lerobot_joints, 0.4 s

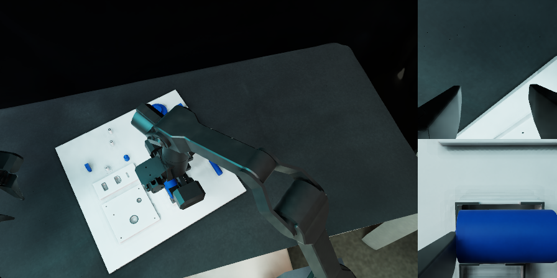R joints 37 122 100 -64 -11 -70, 321 31 68, -6 19 -98, 96 29 0, 53. L joints 25 114 101 -86 9 -36, 321 370 129, -6 -21 -98, 89 -46 4, 40. Camera 20 -1 807, 47 -10 -88, -23 -97 -2
{"right_j1.pos": 37.1, "right_j2.pos": 122.0, "right_j3.pos": 100.2, "right_j4.pos": -64.3, "right_j5.pos": -11.0, "right_j6.pos": -69.7, "right_grip.pos": 62, "left_j1.pos": 25.1, "left_j2.pos": 113.6, "left_j3.pos": 101.1, "left_j4.pos": -86.2, "left_j5.pos": 9.2, "left_j6.pos": -36.5, "left_grip.pos": 46}

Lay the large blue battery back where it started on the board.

{"right_j1.pos": 37.0, "right_j2.pos": 121.6, "right_j3.pos": 101.7, "right_j4.pos": -66.4, "right_j5.pos": -11.1, "right_j6.pos": -69.8, "right_grip.pos": 49, "left_j1.pos": 25.1, "left_j2.pos": 113.6, "left_j3.pos": 101.1, "left_j4.pos": -86.2, "left_j5.pos": 9.2, "left_j6.pos": -36.5, "left_grip.pos": 47}
